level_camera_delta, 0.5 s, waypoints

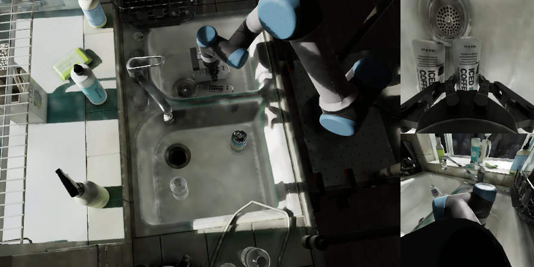R 59 1273 689, 13 99 3, -14 -1 99, 55. Camera 1309, 0 95 30, 100 0 0

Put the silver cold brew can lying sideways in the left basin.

R501394492500500500499
